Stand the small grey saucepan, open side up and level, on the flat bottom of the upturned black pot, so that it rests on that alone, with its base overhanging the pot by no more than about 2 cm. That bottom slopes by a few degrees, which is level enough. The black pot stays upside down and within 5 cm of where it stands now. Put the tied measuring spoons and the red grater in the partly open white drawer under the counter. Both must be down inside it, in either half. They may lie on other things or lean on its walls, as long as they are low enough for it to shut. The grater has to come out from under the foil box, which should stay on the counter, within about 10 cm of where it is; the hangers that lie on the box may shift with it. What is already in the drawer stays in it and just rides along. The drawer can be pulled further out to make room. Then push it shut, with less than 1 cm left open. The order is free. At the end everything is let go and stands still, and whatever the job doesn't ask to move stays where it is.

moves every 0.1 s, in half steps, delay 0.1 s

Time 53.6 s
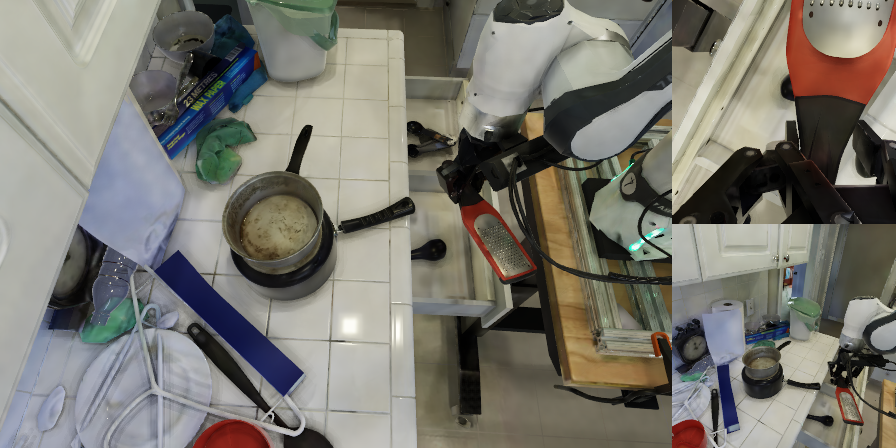C563 R561666352504600491410500456043e640518349

R494504682510520508490
R492508686511520507490
R490512690512520505490
R486514696513520502490
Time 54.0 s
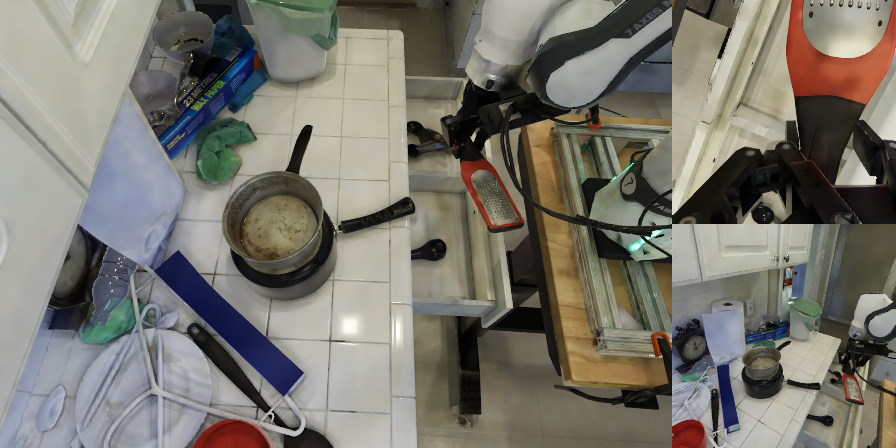C563 R566666378501600492405498468043e640519353

R483516703513518502490
R483520710514518501490
R485522714513518499490
R485530714513520499490
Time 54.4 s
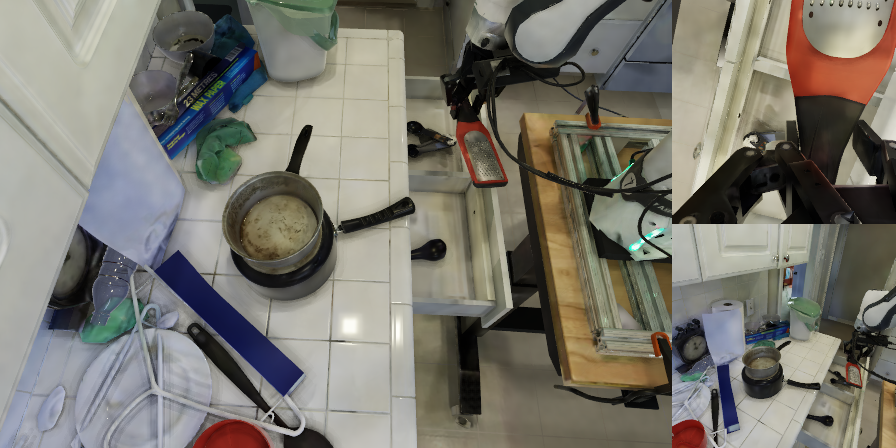C563 R569668403499600495402498478043e633520358

R484536712511520498490
R484552707511518498490
R483566703511518498490
R482570681510514497490
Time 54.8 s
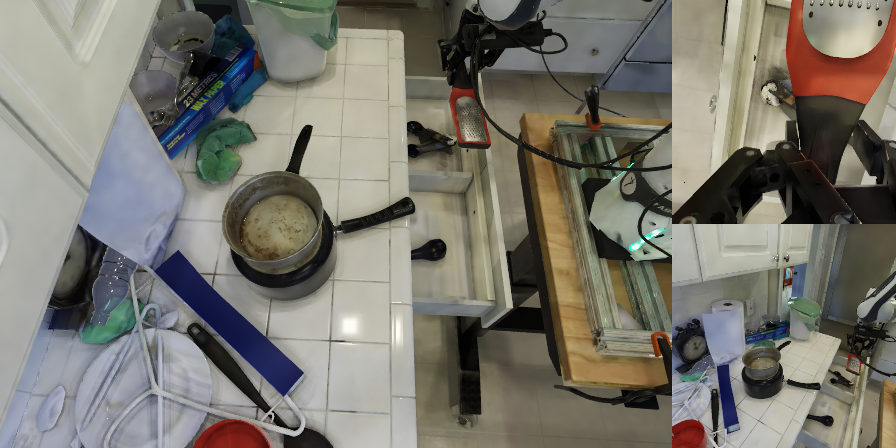C563 R570671424499600496401498488043e622523365

R479570657510510497490
R474552613510506497490
R469534577509502499490
R468518552507500500490
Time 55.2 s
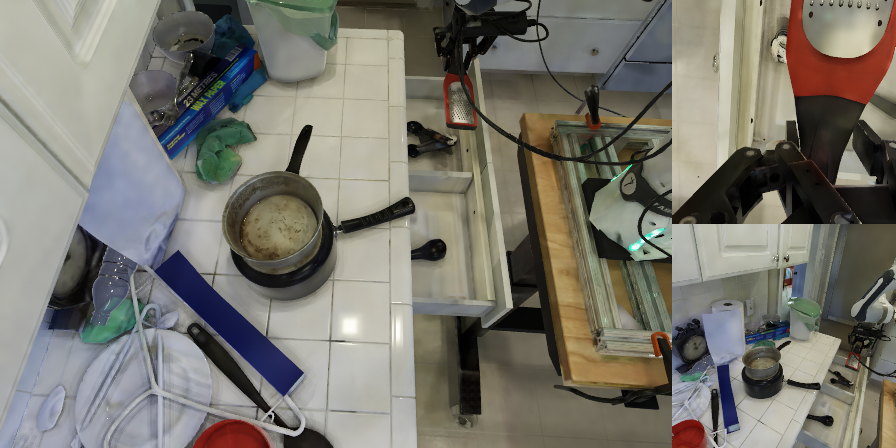C563 R572680442501600497400501495043e610530374

R468506540508498502490
R471500538507498503490
R474500539507498503490
R480502533507500503490
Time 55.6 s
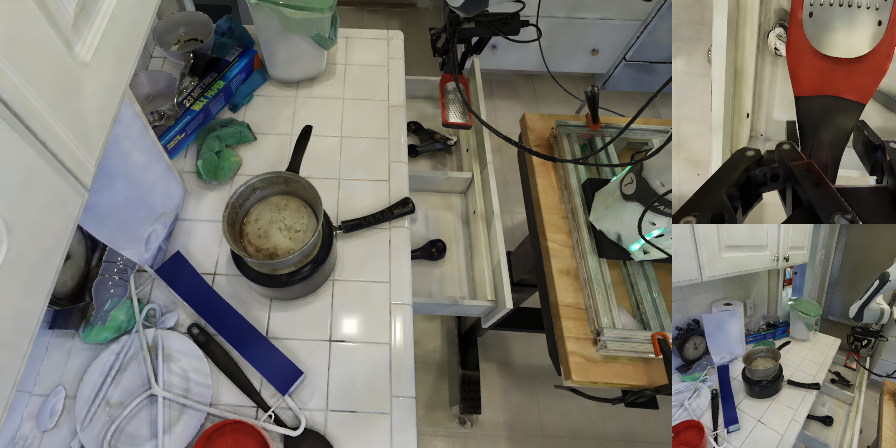C563 R570680444500600498400500494043e608532376

R487504524
R495506512
R498504504
hold
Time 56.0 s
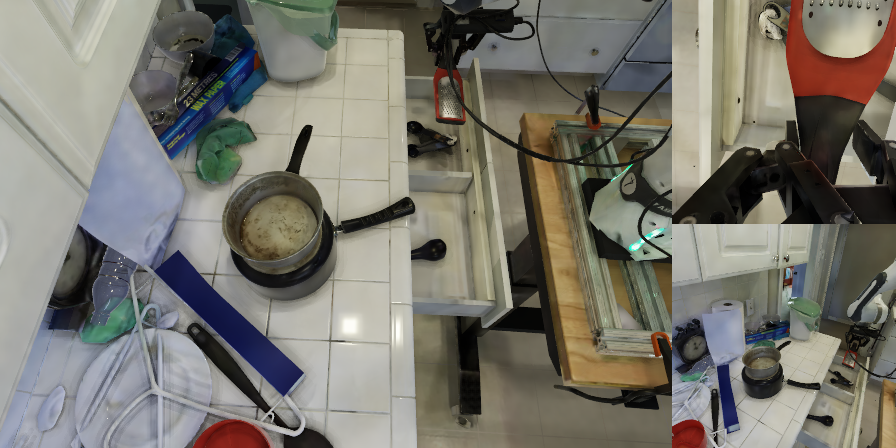C563 R568681447500600501400500494043e606533377

hold
R501496497
R501496497
R502496496
R502496496
R502496496
R501496497
R501496497
R501526497
R502558496
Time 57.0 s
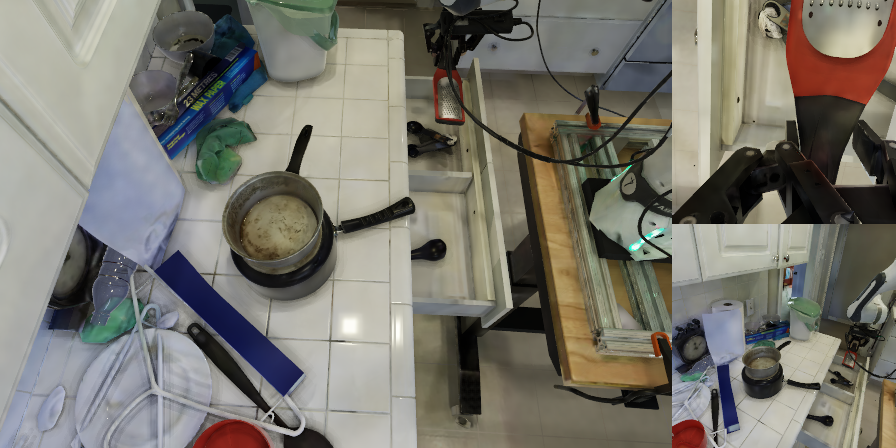C563 R568682447500600501400500495043e605534378

R502600496
R506634499
R507654500
R502658508
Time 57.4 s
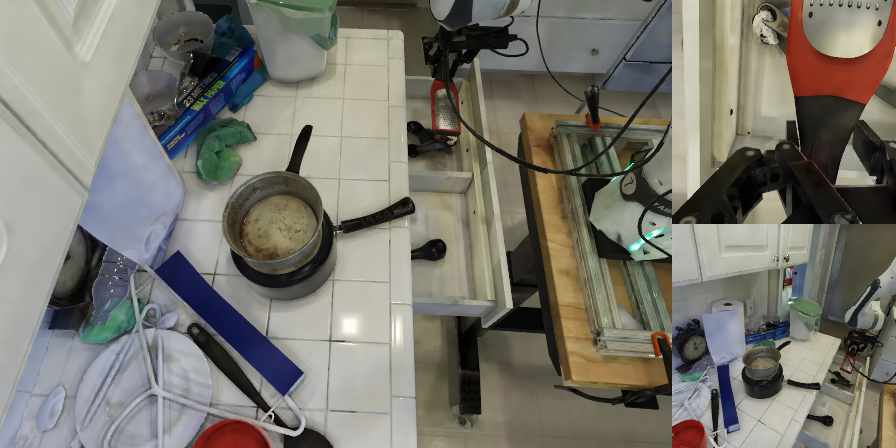C563 R568694445498600500400498495043e601540383

R498652513
R493642516
R492622514
R492606514
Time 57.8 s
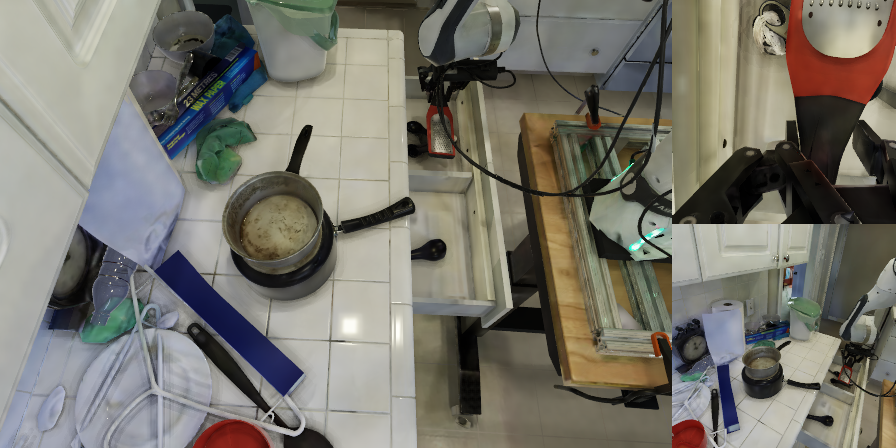C563 R569713445500600500400500495043e594552392

R491588512
R493578511
R492556510
R493538509
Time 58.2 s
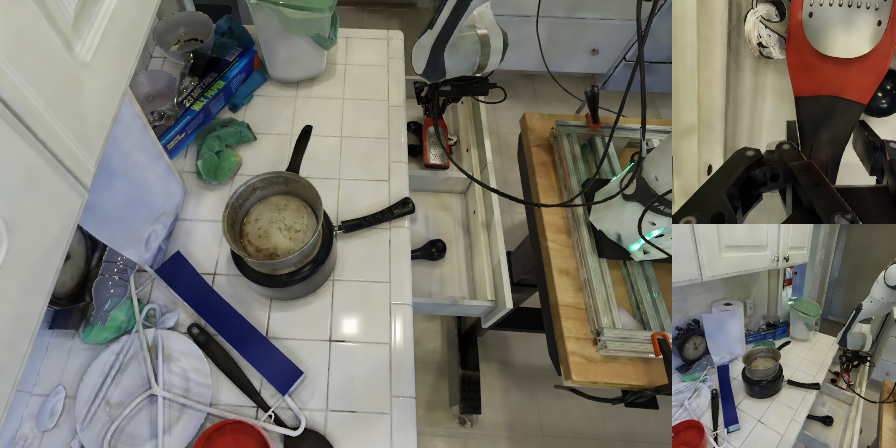C563 R569723446500600500400500495043e592561397

R495524508
R496516505
R498514504
R498514501
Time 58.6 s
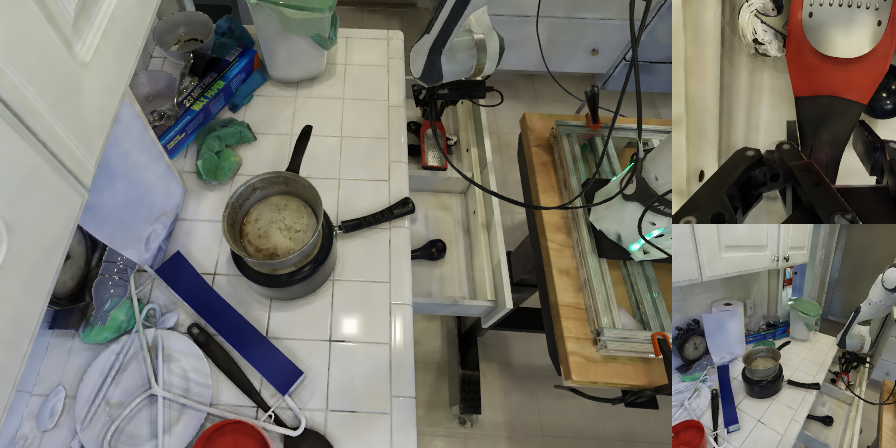C563 R568725447499600501400499495043e591563399

R500512500
R500508500
hold
hold
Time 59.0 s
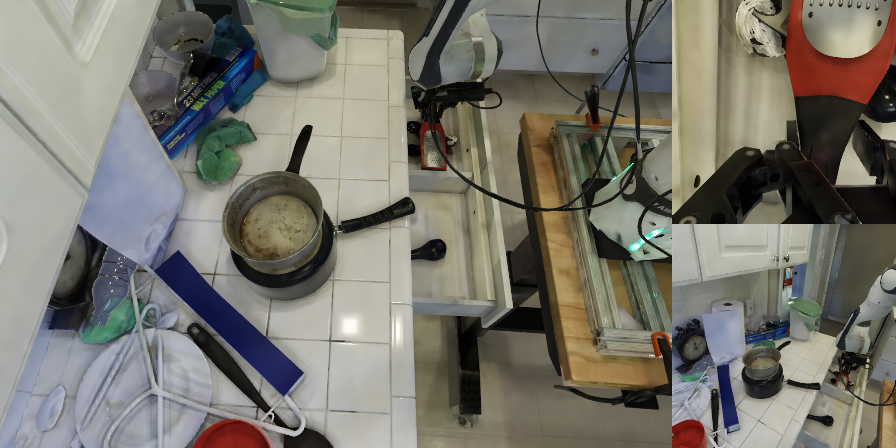C563 R568727447500600500400500494043e591564399

hold
hold
R500498500500500500527
R500498500500500500527
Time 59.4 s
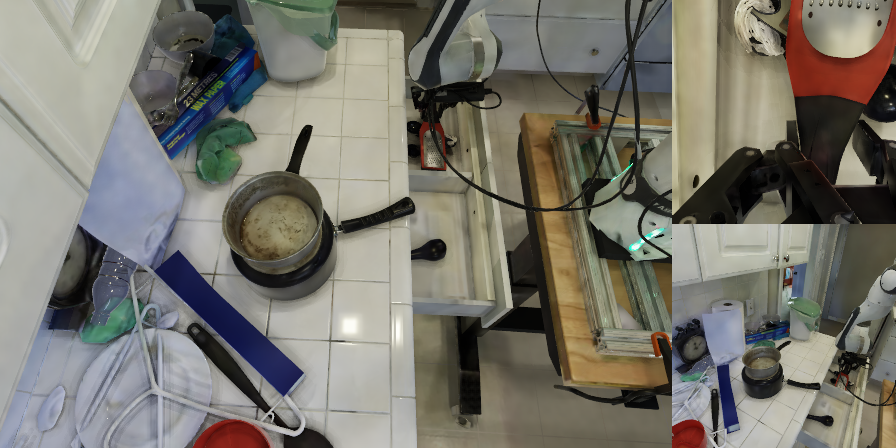C563 R568727447500600501400500495043e591565399

R500498500500500500527
R502498499500500500520
R502498499500500500512
hold
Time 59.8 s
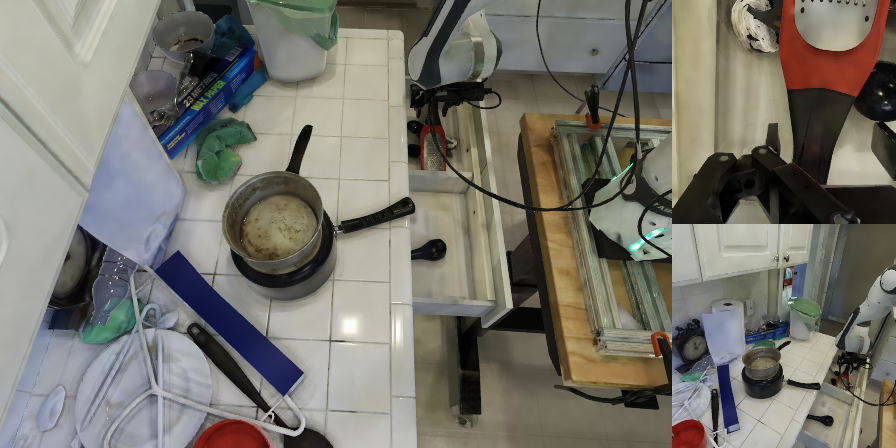C563 R568727447500600501400500495069e591565399

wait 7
R501472497
R501446497
R502416496
R507392491
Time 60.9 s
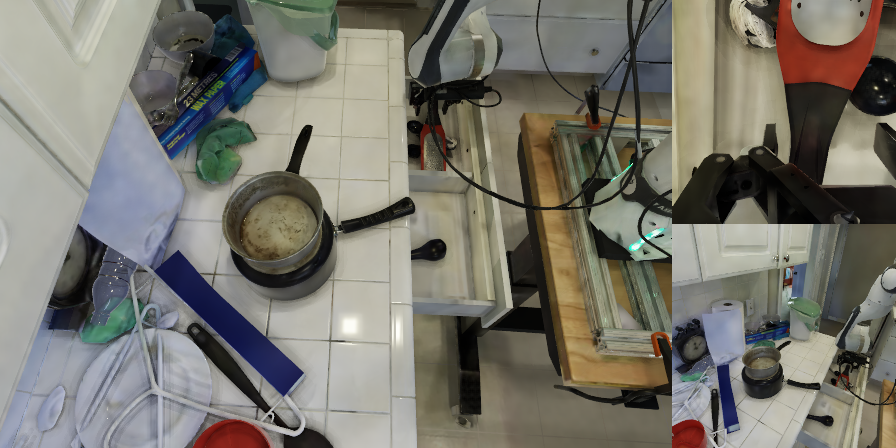C563 R567723449498600502400499495070e592561397

R516368479496496498500
R520352467495494496500
R538350443494478494500
R556356422494464494500
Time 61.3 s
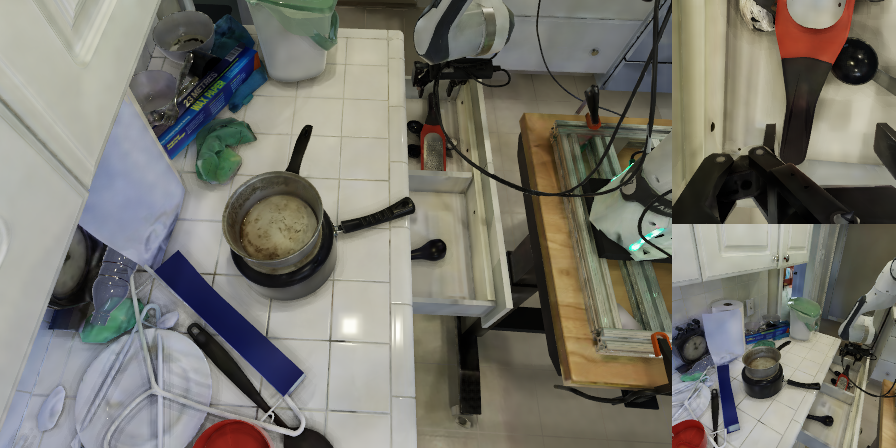C563 R568705449498600503400498492070e597549390

R566382412494456494500
R569406412494456494500
R553438433495468496500
R537464452495480496500
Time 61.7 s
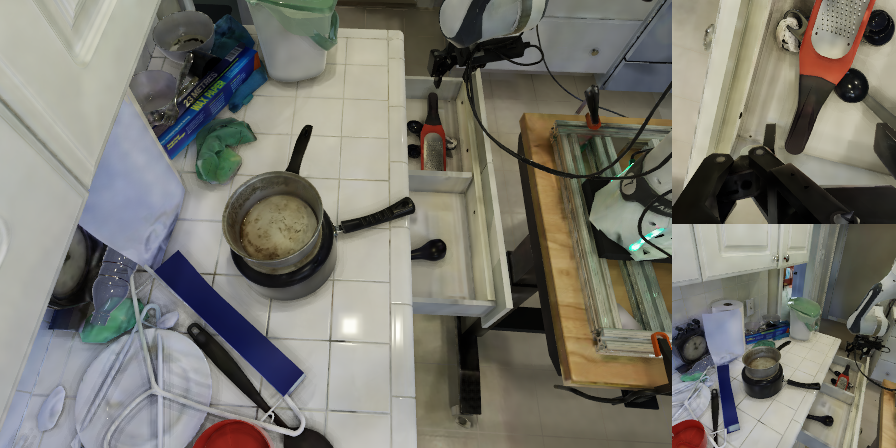C563 R574692441498600503403499474070e604537381

R522482471495490496500
R513492483495494496500
R510496489497496495500
R509496492497496495500
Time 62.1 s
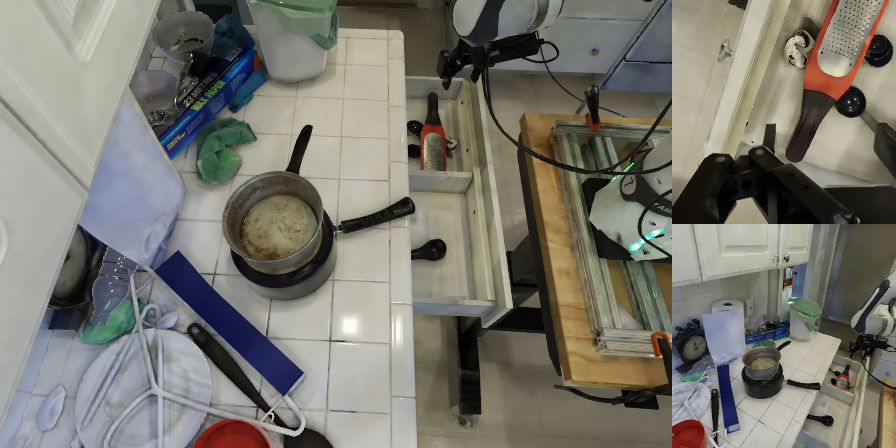C563 R577689437498600502405499469070e608533378

R508496493
R503494493
R500496496
R498496497
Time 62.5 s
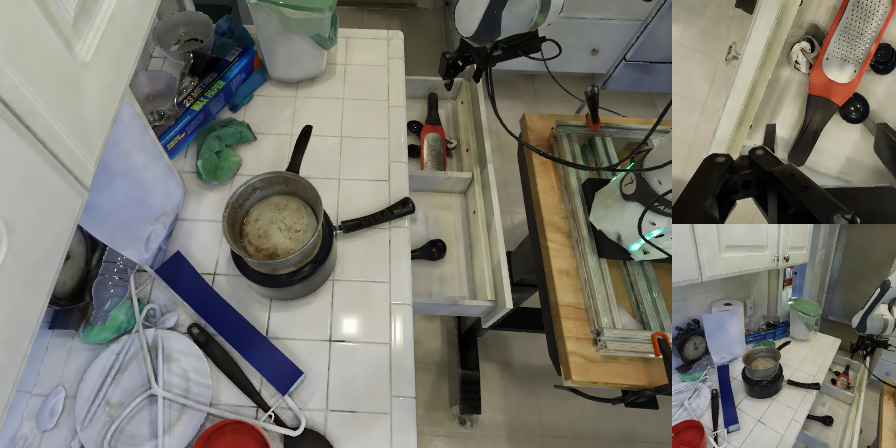C563 R578689437500600501406500467070e608532378

hold
hold
hold
hold
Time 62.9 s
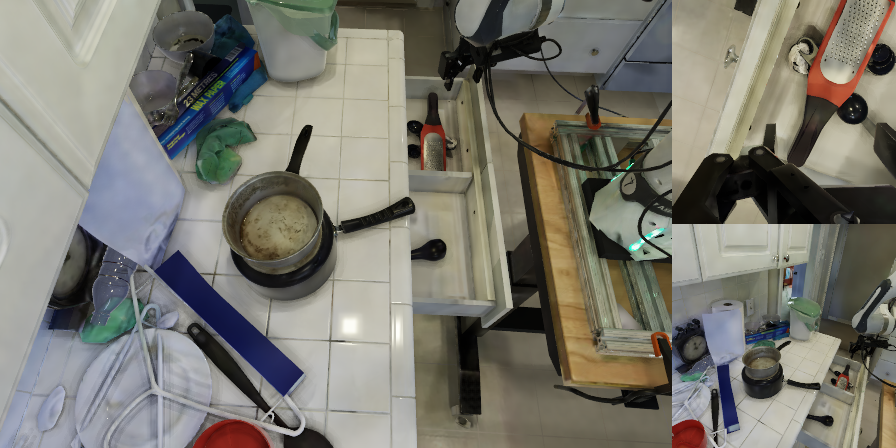C563 R577688436500600501405500468070e609532377

hold
R519504496498484497460
R534504491497468490460
R560506483494444485460
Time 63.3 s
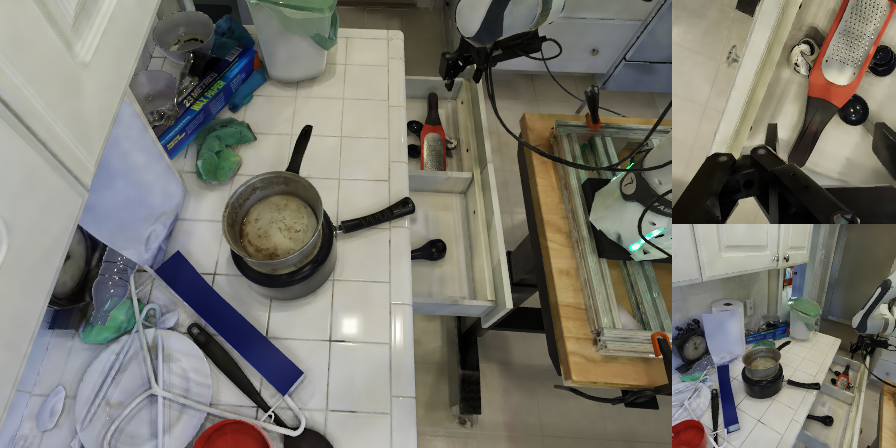C563 R579689436502600500407502463059e609532377

R576506478493428481460
R584506473492418479460
R585506471491414477460
R579512469490412483469
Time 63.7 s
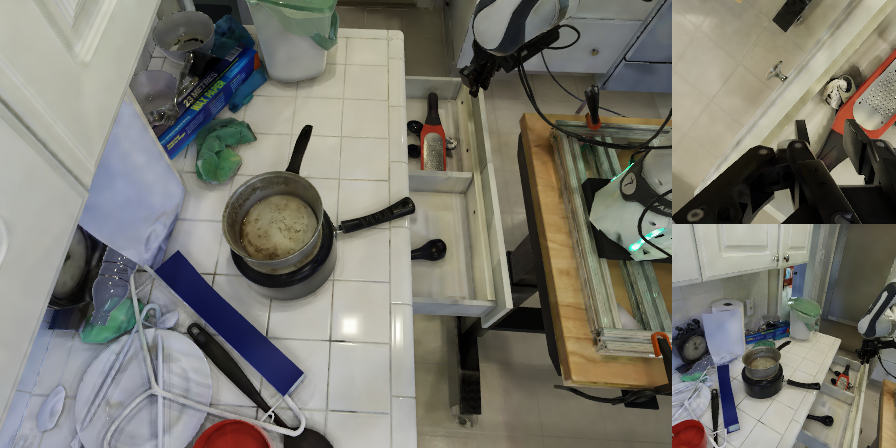C563 R591690433514599499427510432021e610531377

R573520470489412486479
R555550479487414501488
R538576489485418514500
R521606499481426527500
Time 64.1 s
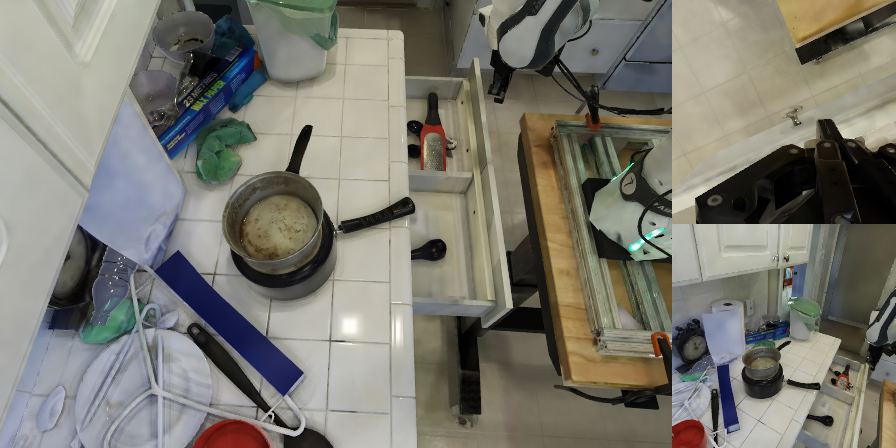C563 R601694427518598499462506408000e612533381

R511626507480434533500
R485614514486450531500
R458594520496466528500
R424566524505480527500
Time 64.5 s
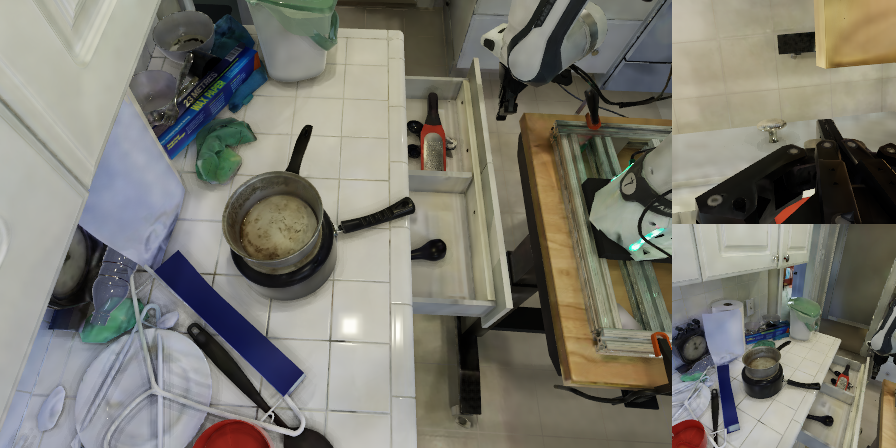C563 R604708426507600493488494401000e616539394

R397544522509488527500
R380530520510492533500
R369522522512496539500
R356520523511498547500
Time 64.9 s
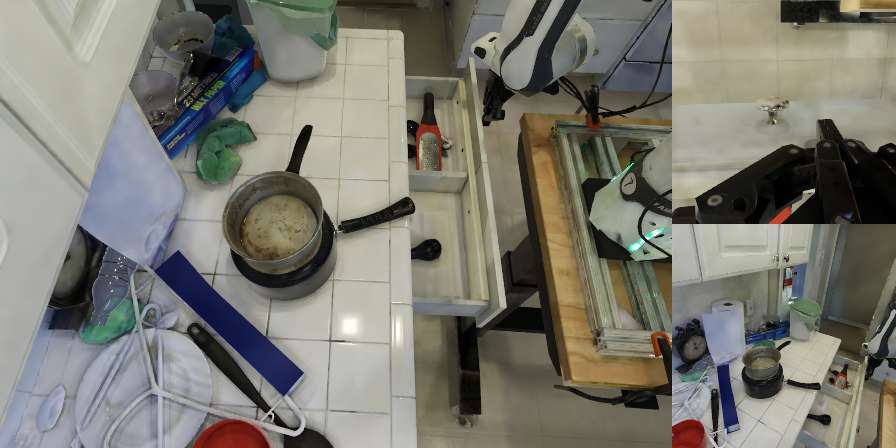C563 R593711427496600497493496400000e618545402

R351520523511498549500
R349520524509498550500
R349520524509500550500
R349520524509500550500
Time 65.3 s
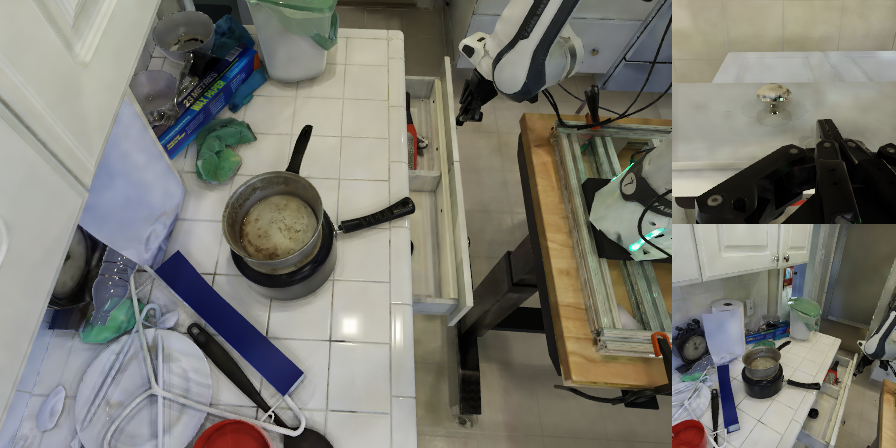C563 R576712428477597500494499400000e623551409

R348518525510502552500
R354518524510502548500
R358516524508502544500
R379514523506504534500
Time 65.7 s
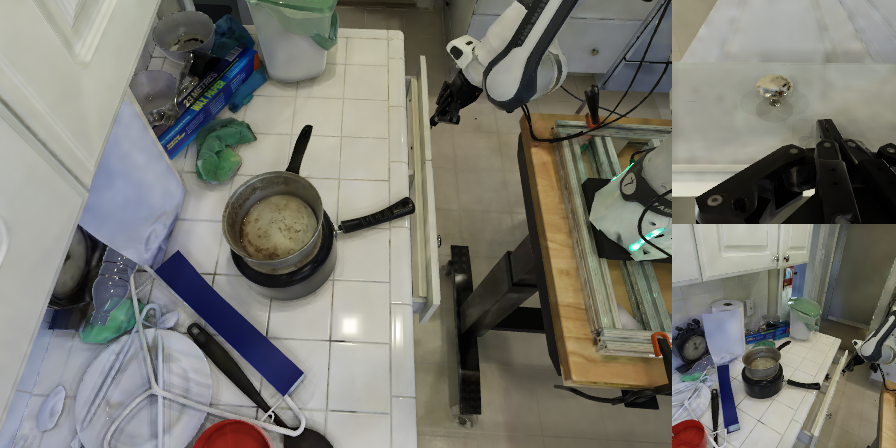C563 R560713429459591503495501400000e627560416

R398510524505504525500
R414506523506504518500
R423504523505504513500
R438502521506504510500
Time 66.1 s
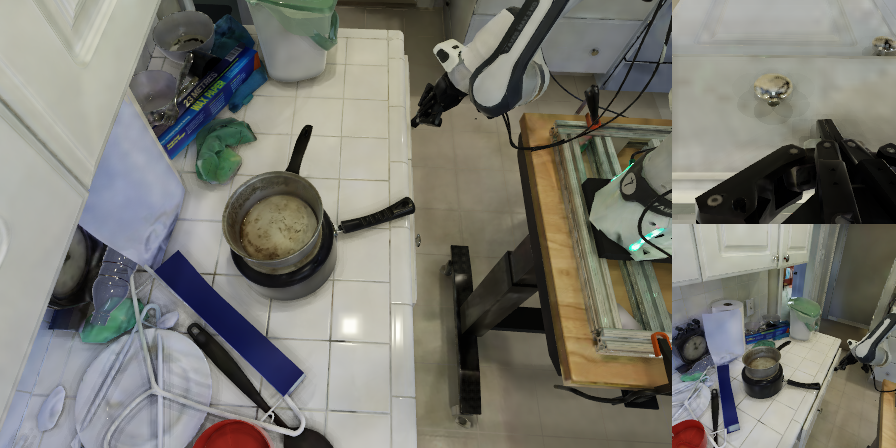C563 R552714429453588503496501400000e626566419

R449502521503506510500
R460502519503506510500
R467502519502506508500
R470502520502506508500
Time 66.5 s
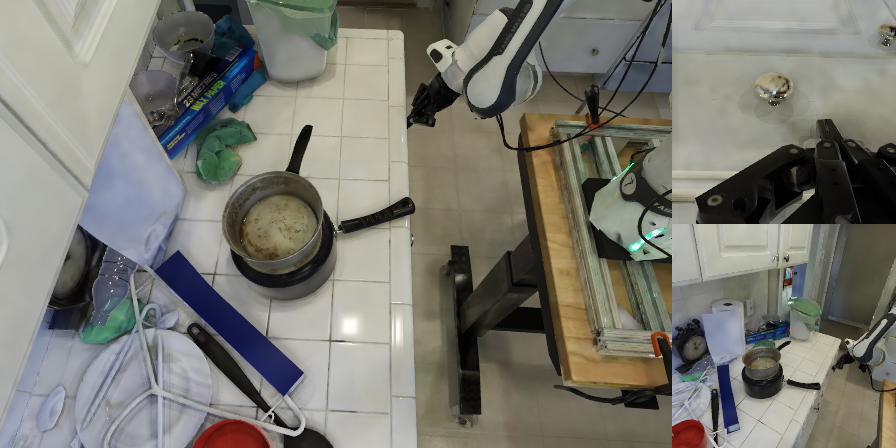C563 R548714430453588503496501400000e624567419

R470502520502506508500
R471502517502506508500
R477500516503506505500
R486500511502504503500
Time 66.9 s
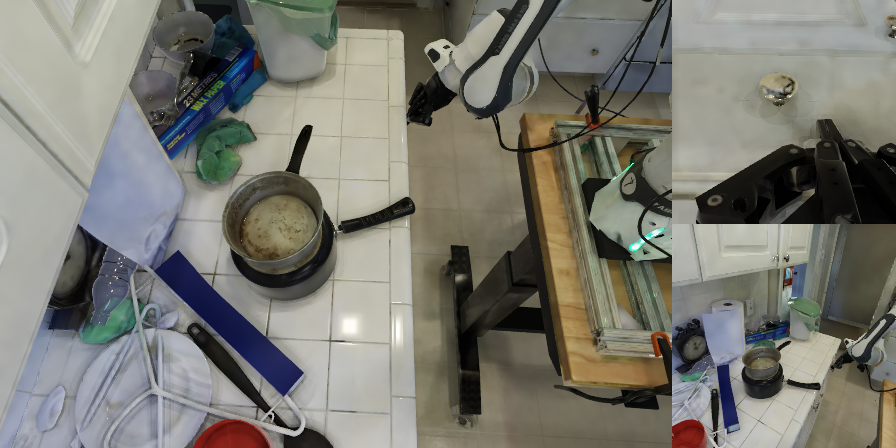C563 R546714431451587504495502400000e624569420

R494500506
R500500500
R500500500500500500500
hold
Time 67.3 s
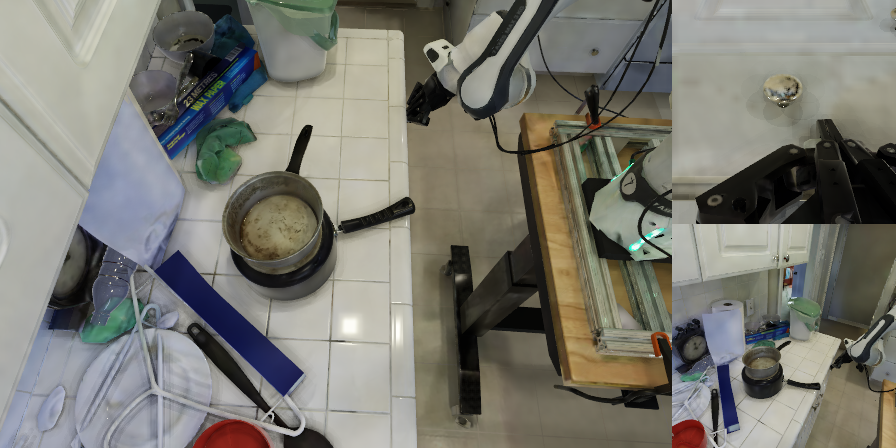C563 R545715432450586505493502400000e624570420

hold
hold
R530492499502500492540
R561484496506500483540
R589456494507500468540
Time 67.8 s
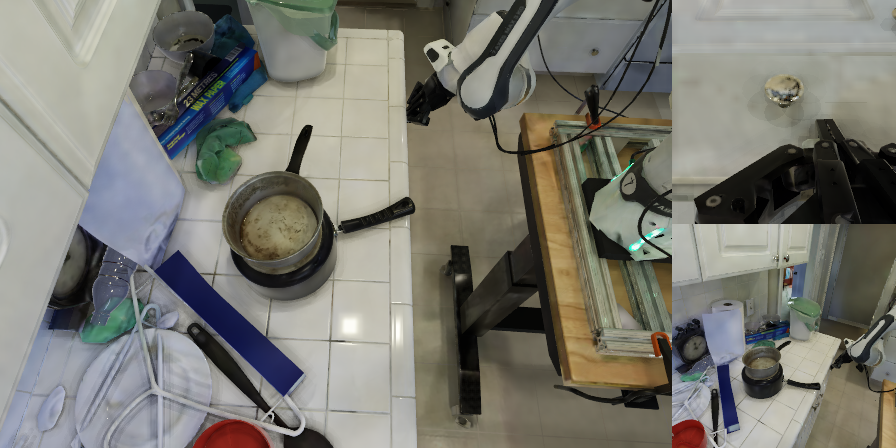C563 R546715433450587506492502400011e623568419

R616428487507498456540
R622386481503498447540
R624356478499498440540
R615348478499500443540
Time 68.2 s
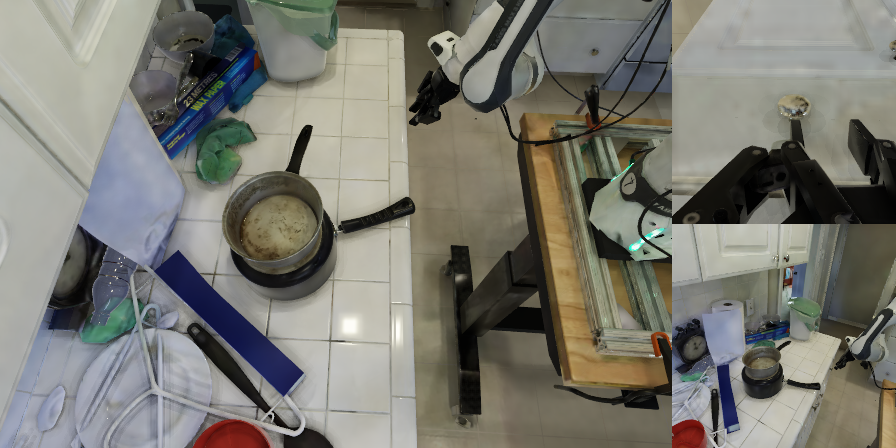C563 R555708433466594507494506400046e618555408

R610352477499502447534
R591392474499504463525
R579432472499506475516
R567468472498506485508
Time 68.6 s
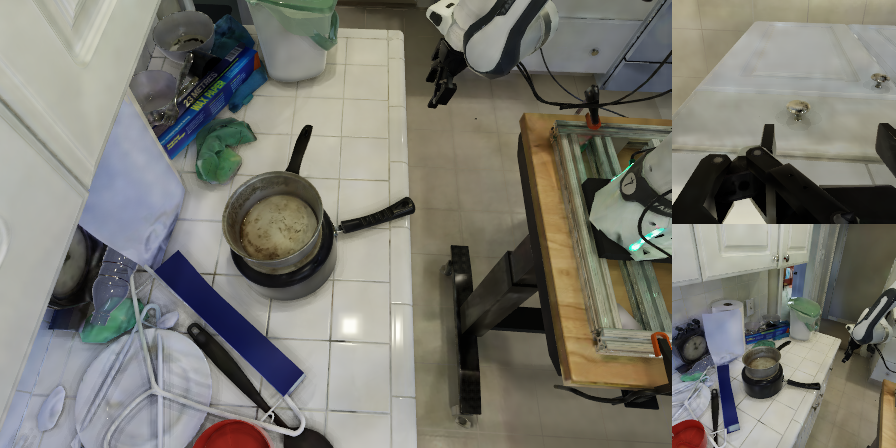C563 R560692434482598509496508400076e614537391

R563490477496506489500
R557496478494504490500
R550494482495504491500
R541492487496504493500
